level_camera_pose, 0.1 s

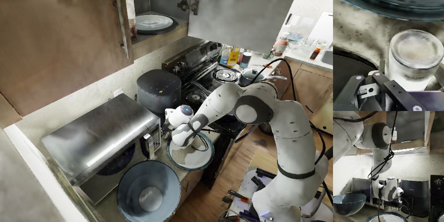R -43 912 719, -43 87 25, -49 0 -87, 70. Camera 930, 0 70 71, 100 0 0
R489728430457587525451500413070

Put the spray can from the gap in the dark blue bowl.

R490727430457587524451500413030
